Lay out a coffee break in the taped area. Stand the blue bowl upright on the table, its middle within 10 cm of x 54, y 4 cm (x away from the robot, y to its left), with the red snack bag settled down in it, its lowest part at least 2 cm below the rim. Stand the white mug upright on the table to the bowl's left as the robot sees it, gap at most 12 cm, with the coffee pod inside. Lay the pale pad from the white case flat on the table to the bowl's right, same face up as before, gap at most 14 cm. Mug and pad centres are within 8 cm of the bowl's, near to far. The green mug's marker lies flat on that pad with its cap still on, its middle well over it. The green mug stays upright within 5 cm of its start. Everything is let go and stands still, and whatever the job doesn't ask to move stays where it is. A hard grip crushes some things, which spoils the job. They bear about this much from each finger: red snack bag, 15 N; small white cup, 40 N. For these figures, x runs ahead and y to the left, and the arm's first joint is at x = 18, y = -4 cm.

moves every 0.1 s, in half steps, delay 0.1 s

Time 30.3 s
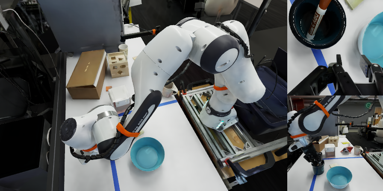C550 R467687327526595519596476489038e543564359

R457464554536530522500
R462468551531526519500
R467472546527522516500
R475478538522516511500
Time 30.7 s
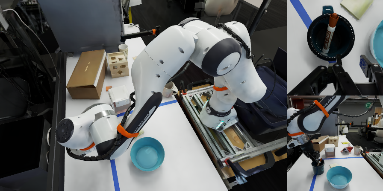C550 R460683332520594528595489472038e544564357

R480482534521512509500
R483486531517510506500
R483488529517508506500
R481490529516508503500
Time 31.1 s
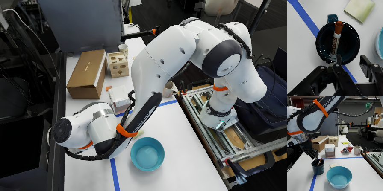C550 R457681335518593532594495465038e544564356

R481490529516508503500
R481490529516508503500
R486492526514504503500
R489494520512502503500
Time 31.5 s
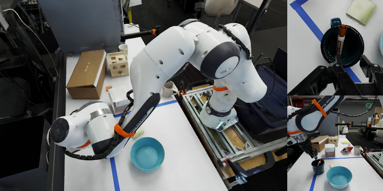C550 R455680337517592535592497462038e543565356

R494494517512502501500
R497494516510502500500
R497494516510502500500
R496494518510500500500
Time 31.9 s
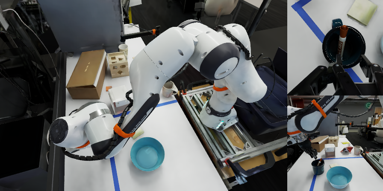C550 R455680337517592536592498461038e543565355

R497496514508500500500
R498498510
R499500504
hold
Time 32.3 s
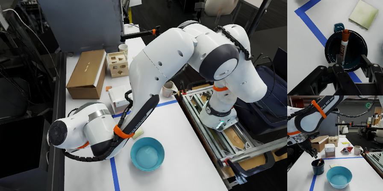C550 R454680339517590539592500461038e543566355

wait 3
R503514507500504500500
R505530515500506500500
R508550526500510500500
R511566531498512502500
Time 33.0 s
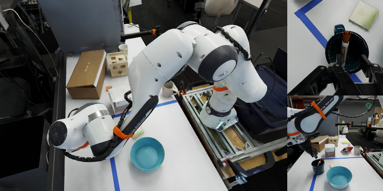C550 R455681341518590540591500459038e542567355

R511574531496510501500
R512572527493508503500
R514562521493506503500
R513552515493504505500
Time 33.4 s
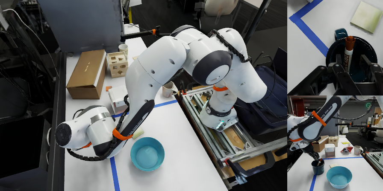C550 R456690346521589541589500455038e539570355

R512542509493502505500
R511534507493502505500
R509528506493500505500
R509526506493500505500
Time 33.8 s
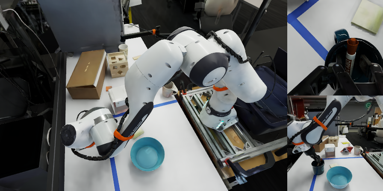C550 R457695348521589541589500454038e538571355

R508526508493500505500
R508526508493500503500
R508526508493500503500
R507520508493500503500
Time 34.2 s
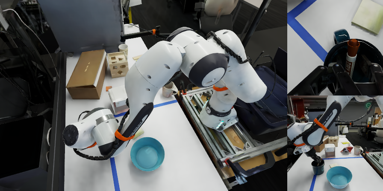C550 R458698348521589540589500454038e538572355

R505516505493500505500
R503512505493500505500
R503510505493500505500
R503510505493500505462
